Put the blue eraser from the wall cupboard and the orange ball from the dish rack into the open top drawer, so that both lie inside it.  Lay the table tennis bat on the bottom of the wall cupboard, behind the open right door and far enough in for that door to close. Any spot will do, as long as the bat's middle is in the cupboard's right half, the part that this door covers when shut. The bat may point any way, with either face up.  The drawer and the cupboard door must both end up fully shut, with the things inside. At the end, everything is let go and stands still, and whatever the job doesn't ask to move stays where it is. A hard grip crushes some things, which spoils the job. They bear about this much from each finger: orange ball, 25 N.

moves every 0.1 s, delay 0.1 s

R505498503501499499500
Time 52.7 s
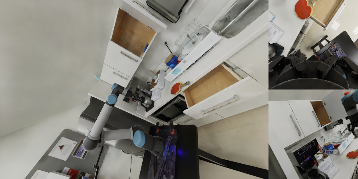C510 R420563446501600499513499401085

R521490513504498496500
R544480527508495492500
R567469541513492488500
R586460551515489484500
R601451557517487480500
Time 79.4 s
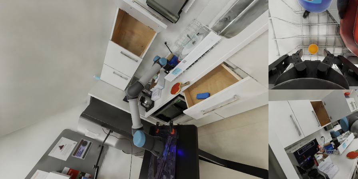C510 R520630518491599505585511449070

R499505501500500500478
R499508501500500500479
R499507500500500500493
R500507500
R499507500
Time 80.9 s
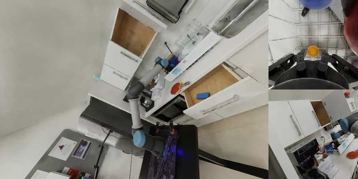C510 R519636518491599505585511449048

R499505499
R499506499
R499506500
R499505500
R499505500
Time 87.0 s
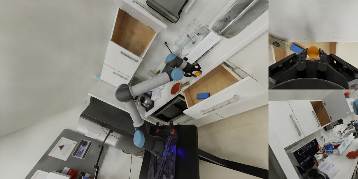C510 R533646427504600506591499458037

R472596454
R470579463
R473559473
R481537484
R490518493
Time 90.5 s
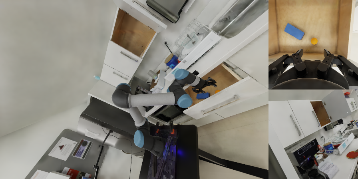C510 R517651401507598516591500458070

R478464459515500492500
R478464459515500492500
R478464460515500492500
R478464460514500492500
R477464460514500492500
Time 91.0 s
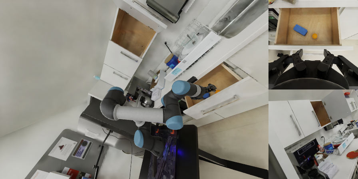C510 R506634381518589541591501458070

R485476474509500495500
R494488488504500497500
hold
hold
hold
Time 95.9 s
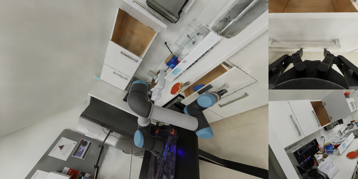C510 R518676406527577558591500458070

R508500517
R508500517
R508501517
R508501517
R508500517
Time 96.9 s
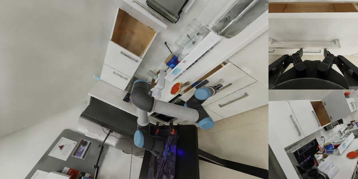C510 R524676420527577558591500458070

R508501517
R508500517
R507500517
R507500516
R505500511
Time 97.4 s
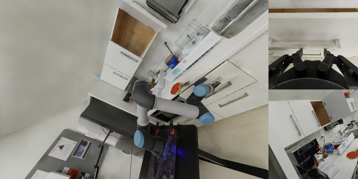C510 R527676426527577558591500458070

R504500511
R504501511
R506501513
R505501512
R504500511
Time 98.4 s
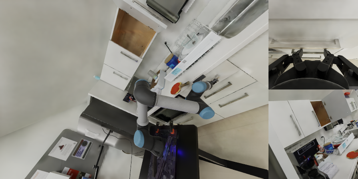C510 R530676433527577558591500458070

R502500507
R502500506
R502500506
R502500506
R502500506
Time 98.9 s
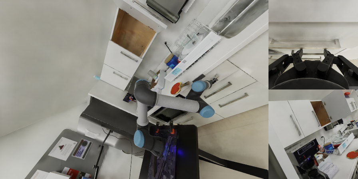C510 R531676435527577558591500458070

R502501505
R501501505
R501500505
R501500505
R501500505
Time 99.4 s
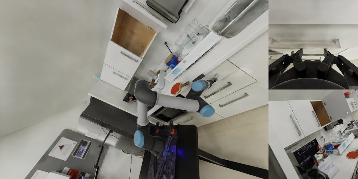C510 R532676436527577558591500457070

R501500505
R501500506
R502500506
R502500506
R501500505
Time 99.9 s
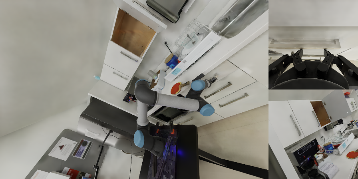C510 R532676438527577558591500458070

R501500504
R500500503
R500500503
R500500503
R500500503
R500500503
R500500503
R500500503
R500500503
R500500503
R495492493
R490485483
R487478475
R487478475500499500500
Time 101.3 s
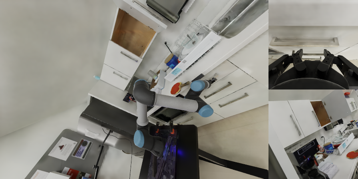C510 R530672433527577558591500458070

R490472481502495500500
R493468487504490500500
R497462495505485500500
R499460499506483501500
R499459503506482501500
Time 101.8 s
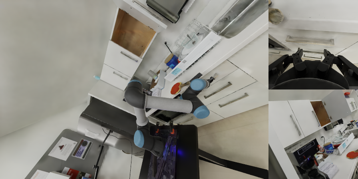C510 R526659428516574566596503473070

R498460504506483500500
R494460507506482500500
R492460510507482500500
R490460514507480500500
R488461517507480500500
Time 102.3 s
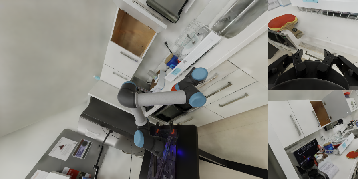C510 R523642432494566575600507502070

R486462519506480500500
R485463519506481500500
R485464519506481500500
R486464519507481500500
R491476512504488500500
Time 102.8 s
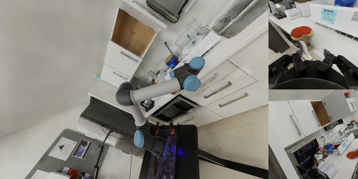C510 R516626440470558576594506533070

R496489505502495499500
hold
hold
hold
hold
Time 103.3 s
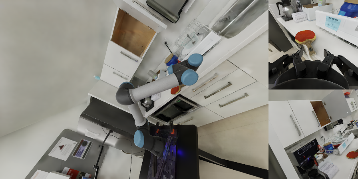C510 R515623442467557576593505537070

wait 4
R497504504500497500500
R490512514502489501500
R482521526506480501500
R475526534509474501500
R474525533510475501500
R480518524507481501500
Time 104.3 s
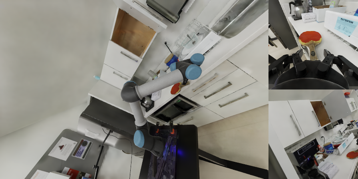C510 R508629450449551569581502558070

R490510511504491501500
R497505503
R500503501
R500503501
R500503501
R500503501
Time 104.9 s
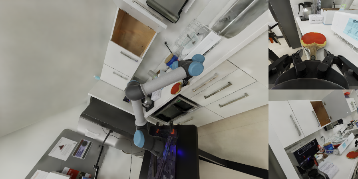C510 R505632454441547565574500568070

hold
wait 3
R500502500
R500504500
R500506500
R500506500
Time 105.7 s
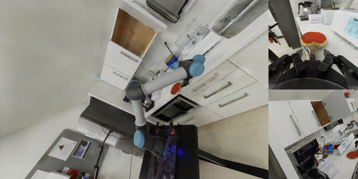C510 R505634454441547565574500567070

R499505500
R499505500
R499504500
R500504500
R499503500
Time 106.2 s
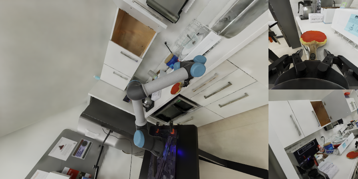C510 R505636454441547565574500567070

R499504500
R499504500
R500504500
R500503500
R500503500
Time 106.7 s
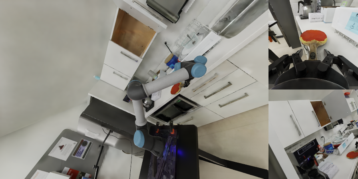C510 R505637454440547565574500567070

R500503500
R500503500
R499503500
R499503500
R499502500
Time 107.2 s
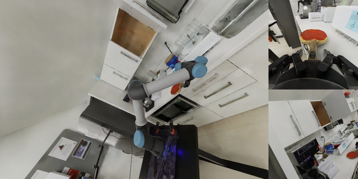C510 R505638454441547565574500567070

hold
hold
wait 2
R500501500500500500460
R500501500500500500460
R500500500500500500460
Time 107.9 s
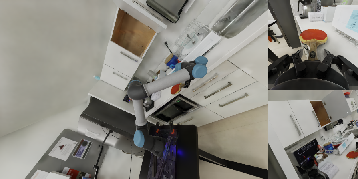C510 R505639454440547565574500567055

R500500500500500500460
R500500500500500500460
R500500500500500500465
R500500500500500500465
R500500500500500500465
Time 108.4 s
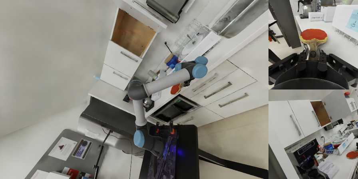C510 R505639454440547565574500567035

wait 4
R500478500
R500457500
R500440500500503500490
R501439501500507500490
R500435501500513500490
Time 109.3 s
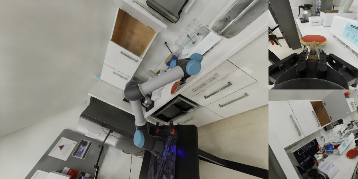C510 R504622455442546567576500565035

R500432501500517500490
R500432501499520499490
R500434501499521499490
R500436501500521499490
R500436500500521500490
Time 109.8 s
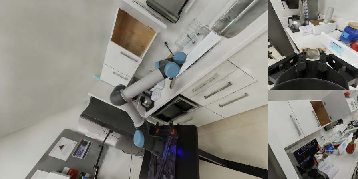C510 R504594456464547581592501540034

R500436501500521500490
R500436501500521500490
R500436505500520499490
R502437508500520499490
R503438513500521499490
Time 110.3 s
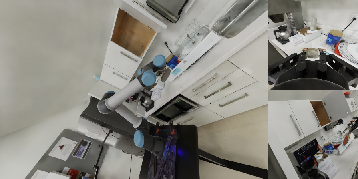C510 R504569457489547588599501513034

R504439516500521500490
R503439519500521500490
R504439520500520500490
R503440521500520499490
R504440521500520499490
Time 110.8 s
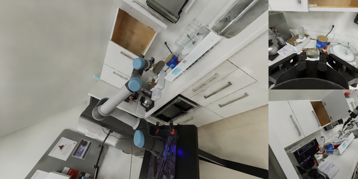C510 R506540466520547586597500477034

R503440521500521500490
R504439520500521500490
R503439520500520500490
R504438520500520499490
R503438520500520499490
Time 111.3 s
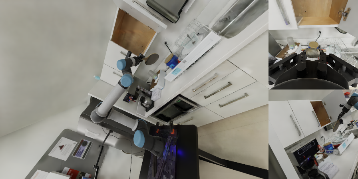C510 R508515475546548575585501448034

R503437520500521499490
R501458512500513499490
R500478505500506499490
R499496499
R499496500
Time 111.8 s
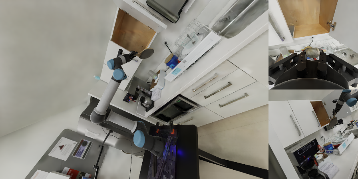C510 R509500480559548565574500433034

R499497500
R499496500
R499497499
R499498499
hold
hold
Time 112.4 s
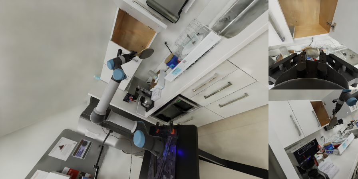C510 R508499480559547565574500433034

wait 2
R501500500501500499490
R503499501502500498490
R507499502504501496490
R510499502505502495490
R512500502507503493490
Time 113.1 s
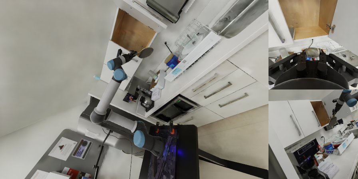C510 R510498481562542567573499432034

R512500503508502492490
R511501504509502491490
R509501504510502491490
R506501503510502490490
R503501502511501490490
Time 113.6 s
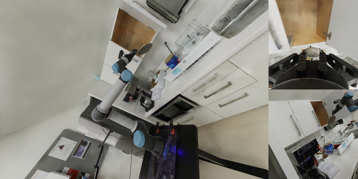C510 R514496482569522569571499429034

R500502502511500490490
R497503502511499490490
R495504502509499490490
R493505501508499491490
R492506500508499493490
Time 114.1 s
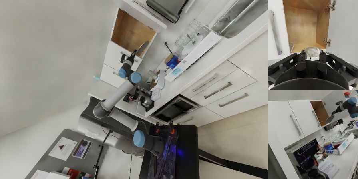C510 R512496482570499571571499430034

R492506500507499495490
R494505500505499496490
R497505500503499498490
R500504501
R501504500
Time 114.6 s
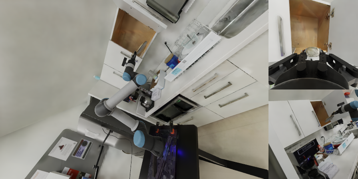C510 R508497482569489572572500431034

R502503500
R502503500
R502502501
R501502500
hold
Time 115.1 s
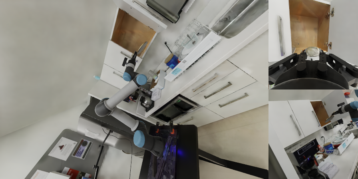C510 R509497482569489572572500431034

hold
hold
hold
hold
hold
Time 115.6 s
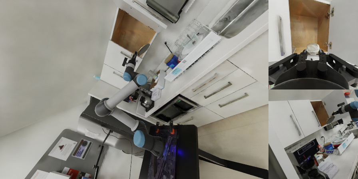C510 R509498482569489572572501431034

hold
hold
hold
hold
hold
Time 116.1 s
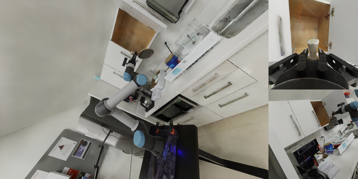C510 R509498482569489572572501431033

hold
hold
hold
R500500500500500500469
R500500500500500500469
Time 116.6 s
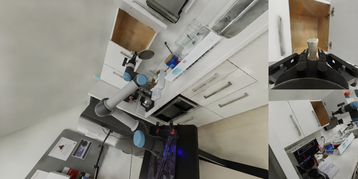C510 R509498482569489572572501431032

R504486507499501500469
R509472514
R512461520
R511461520500501500490
R510462520
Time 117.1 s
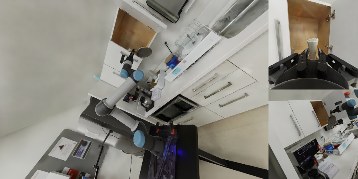C510 R512487488570490571571500430032

R511462520500502500490
R512461521
R513461522499502500490
R515466525
R517471529499502501490
